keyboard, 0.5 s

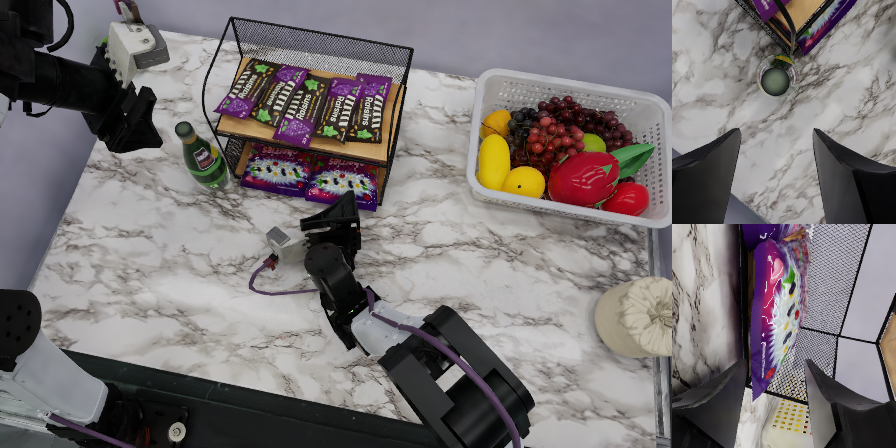R 12 737 295, -11 30 95, -5 -95 29, 46. L -281 541 349, 52 79 32, 54 -1 -84, 59. Camera 779, -1 94 33, 100 1 0

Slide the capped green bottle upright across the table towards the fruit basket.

R> d15 r18 s72 k4 e2 j1 z10 L> d19 f47 w21 i1 q1
